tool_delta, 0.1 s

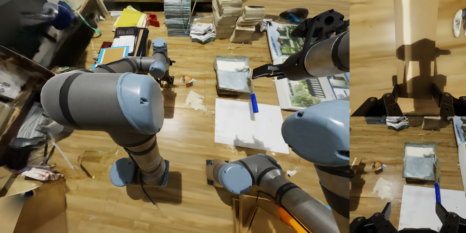R 333 339 284, 5 88 47, 100 -2 -6, 88. L -89 691 509, -1 100 -7, 98 0 -20, 66. Camera 758, -2 94 35, 100 2 0

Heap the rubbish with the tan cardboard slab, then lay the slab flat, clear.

L501492523500499500489
